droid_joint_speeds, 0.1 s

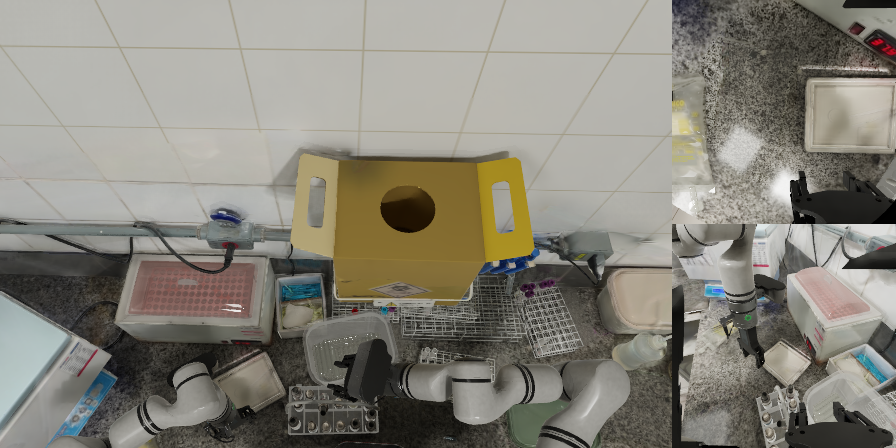R joints 69 72 -108 -122 -93 -73 201, 259 54 220, 17 62 -77, 97 -26 0, 39. L joints -23 -62 101 128 92 104 -270, 172 276 66, -8 -4 -100, 53 -85 -1, 53. Camera 71 39 1200, 48 3 -88, 4 -100 -1

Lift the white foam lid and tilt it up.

[0.00, 0.00, 0.00, 0.00, 0.00, 0.00, 0.00, 0.35, -0.17, -0.18, 0.11, -0.04, -0.01, 0.04, -0.26, 0.13]
